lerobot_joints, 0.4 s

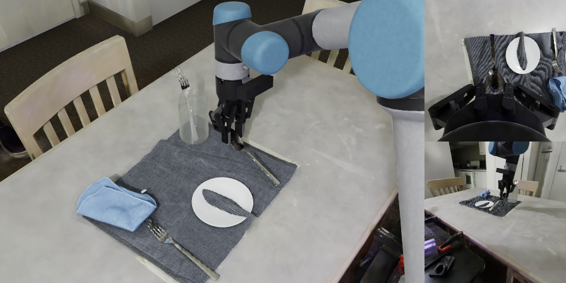R joints -204 -61 95 -112 -87 160, 588 -101 93, -16 13 -98, 9 99 12, 36. Camera 161 497 803, 45 -54 -71, -77 -63 0
{"j1.pos": -204.1, "j2.pos": -61.5, "j3.pos": 95.1, "j4.pos": -112.1, "j5.pos": -86.7, "j6.pos": 160.1, "grip.pos": 42}

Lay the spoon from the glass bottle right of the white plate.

{"j1.pos": -199.7, "j2.pos": -52.3, "j3.pos": 89.0, "j4.pos": -101.3, "j5.pos": -96.9, "j6.pos": 165.3, "grip.pos": 0}
